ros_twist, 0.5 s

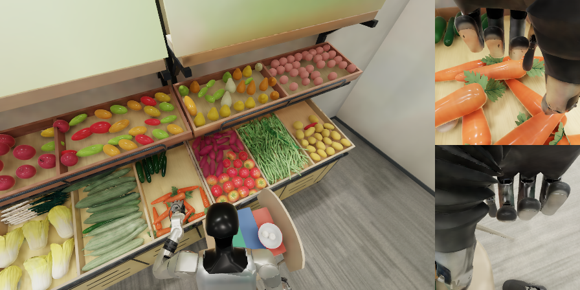R -48 -278 147, 27 54 -80, -2 83 56, 72, tips -17 -65 142, -16 -158 135, 5 -90 99, 16 -92 90, 31 -99 81. L 291 235 356, 1 -10 -99, 95 30 -2, 48, tips -19 76 139, -18 139 134, -3 95 93, 11 100 86, 25 101 78. Camera -73 7 1411, 63 1 -78, -3 -100 -3

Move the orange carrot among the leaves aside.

right_twist: {linear: {x: 0.000, y: 0.000, z: 0.000}, angular: {x: 0.00, y: 0.00, z: 0.00}}
right_gripper: {position: 0.072}
right_thumb: {thumb_x: 0.000, thumb_y: 0.000, thumb_z: 0.000}
right_index: {index_x: 0.000, index_y: 0.000, index_z: 0.000}
right_middle: {middle_x: 0.000, middle_y: 0.000, middle_z: 0.000}
right_ring: {ring_x: 0.000, ring_y: 0.000, ring_z: 0.000}
right_little: {little_x: 0.000, little_y: 0.000, little_z: 0.000}
left_twist: {linear: {x: -0.008, y: 0.185, z: -0.022}, angular: {x: -0.04, y: 0.01, z: 0.49}}
left_gripper: {position: 0.054}
left_thumb: {thumb_x: -0.001, thumb_y: -0.002, thumb_z: 0.000}
left_index: {index_x: 0.000, index_y: 0.000, index_z: 0.000}
left_middle: {middle_x: 0.000, middle_y: 0.000, middle_z: 0.000}
left_ring: {ring_x: 0.000, ring_y: 0.000, ring_z: 0.000}
left_little: {little_x: 0.000, little_y: 0.000, little_z: 0.000}
